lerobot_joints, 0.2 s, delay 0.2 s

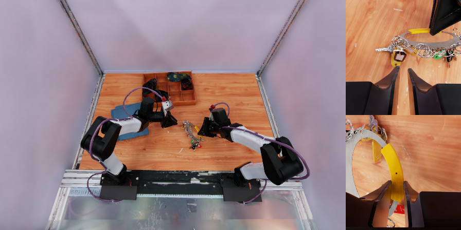R joints 26 77 33 -7 -12 32, 247 -122 46, 45 46 -77, 8 -87 -48, 18. L joints -26 95 41 24 49 10, 290 23 99, 18 -93 -32, -94 -26 22, 13. Camera -167 19 944, 51 2 -86, 1 -100 -1
{"right_j1.pos": 25.8, "right_j2.pos": 77.4, "right_j3.pos": 32.8, "right_j4.pos": -6.8, "right_j5.pos": -12.3, "right_j6.pos": 32.4, "right_grip.pos": 20, "left_j1.pos": -26.3, "left_j2.pos": 94.7, "left_j3.pos": 41.1, "left_j4.pos": 24.1, "left_j5.pos": 48.5, "left_j6.pos": 10.4, "left_grip.pos": 15}

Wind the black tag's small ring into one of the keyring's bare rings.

{"right_j1.pos": 28.5, "right_j2.pos": 74.4, "right_j3.pos": 31.1, "right_j4.pos": -7.4, "right_j5.pos": -3.6, "right_j6.pos": 30.3, "right_grip.pos": 0, "left_j1.pos": -26.3, "left_j2.pos": 94.7, "left_j3.pos": 41.1, "left_j4.pos": 24.1, "left_j5.pos": 48.5, "left_j6.pos": 10.4, "left_grip.pos": 15}
